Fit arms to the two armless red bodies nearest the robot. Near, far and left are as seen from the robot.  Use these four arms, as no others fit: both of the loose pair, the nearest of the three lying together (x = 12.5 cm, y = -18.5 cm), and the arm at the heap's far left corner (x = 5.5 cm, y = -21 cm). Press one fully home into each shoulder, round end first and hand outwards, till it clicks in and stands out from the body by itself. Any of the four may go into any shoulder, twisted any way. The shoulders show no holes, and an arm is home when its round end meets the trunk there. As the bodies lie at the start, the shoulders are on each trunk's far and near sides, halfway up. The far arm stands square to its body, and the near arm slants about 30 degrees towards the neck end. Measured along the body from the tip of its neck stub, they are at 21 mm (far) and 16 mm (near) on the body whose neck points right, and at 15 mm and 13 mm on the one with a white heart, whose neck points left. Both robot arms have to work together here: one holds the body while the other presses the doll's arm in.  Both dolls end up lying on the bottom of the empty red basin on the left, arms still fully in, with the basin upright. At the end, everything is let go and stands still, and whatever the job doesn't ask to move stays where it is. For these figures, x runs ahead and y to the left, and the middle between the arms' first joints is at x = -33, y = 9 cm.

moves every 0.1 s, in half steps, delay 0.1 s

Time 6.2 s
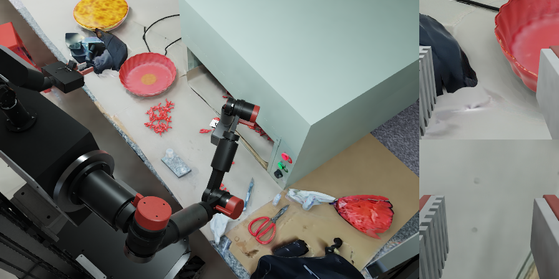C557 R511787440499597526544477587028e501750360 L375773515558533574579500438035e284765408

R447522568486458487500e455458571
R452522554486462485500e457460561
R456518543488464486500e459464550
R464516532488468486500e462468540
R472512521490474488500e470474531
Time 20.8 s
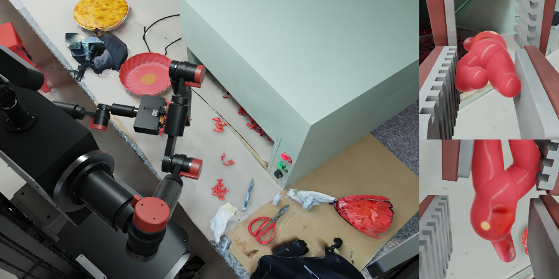C557 R479771444508599509502490600025e470739382 L475771445598503483483510402018e329770458

R529450485
R542452481
R550458478
R531478487e512492502
R509494495e493498503
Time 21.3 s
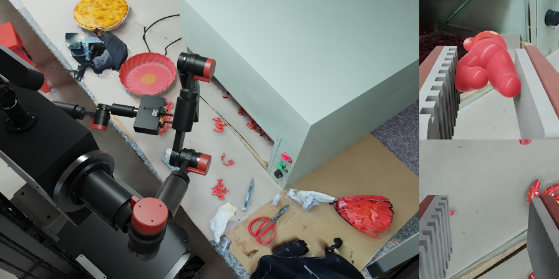C557 R487758440509599510503490599025e477734384 L475771445598503483483510402018e329770458

hold
hold
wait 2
R504504503500502500500e502502498
R513516508506508501500e508512491
R524530516511514504500e518526481
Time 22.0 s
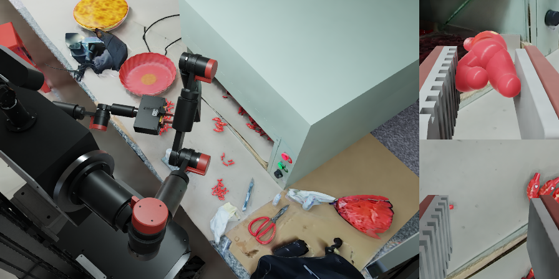C557 R488759440508599511504489599025e477735383 L475771445598503483483510402018e329770458

R535546520517522507500e526536470
R545558524521528508500e532548459
R549566523525532510500e536554445
R549572519528536515500e538560434
R551574513529540519500e538564421
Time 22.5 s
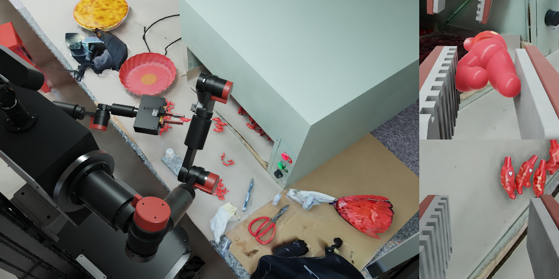C557 R498772446505596528529472591025e484746373 L475771445598503483483510402018e329770458

R548574506531544522500e536562409
R543570497530546526500e534560398
R537566484529546530500e532554390
R531558475529546531500e527548383
R522550465526544535500e521538380
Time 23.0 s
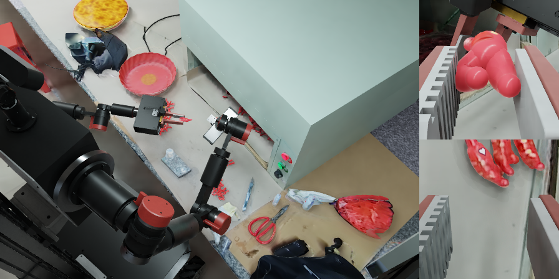C557 R509790447500584554571462559025e493761348 L475771445598503483483510402018e329770458

R517540460526542537500e517528381
R514532456522538536500e514518385
R509526451518536536500e511510392
R504516454516532535500e509502404
R503512458515526531500e507498416
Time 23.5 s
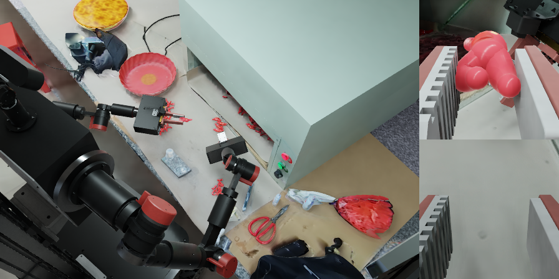C557 R513798437497570571596483521025e497767319 L475771445598503483483510402018e329770458

R504508464510522526500e504494432
R501506472507516519500e502494452
R501502484504510511500e501496472
R499502492e500498488
hold
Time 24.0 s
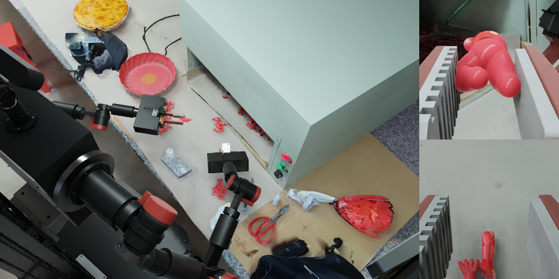C557 R513800430496564577600500505025e498767305 L475771445598503483483510402018e329770458

hold
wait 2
R500502500500504500495 L500500500454498508500
R502504500500510500495 L500500500410498517500
R502506500500512500491 L500500500397498519500
R500506502500514500492 L500502500397498519500
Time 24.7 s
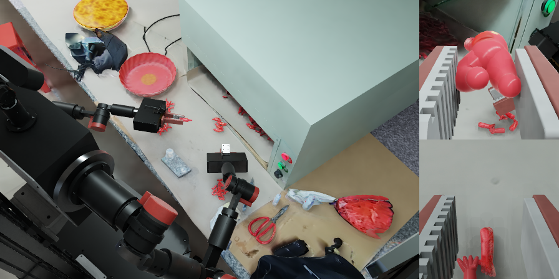C557 R513800429499564576600500502021e497767305 L475772445599503483484476404018e329770458

R497508504500516500500 L500500500397498519500
R497508504500518500500 L500500500395498518500
R498508502500518500500 L500500500397498519500
R500508502500516498500 L500500500405498518500
R500504502500510498500 L500500500441498512500
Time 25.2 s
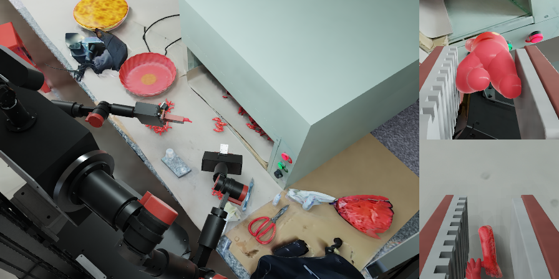C557 R513802430510565576599500487014e490770306 L474772445598503482497405468018e329770458

R498504502500508500500 L500500500448498509500
R500506500500510500500 L500500500433498511500
R500506500502510500500 L500500498433498513500
R500504500502510500500 L500500500435498513500
R500504502500510500500 L500498498433498513500
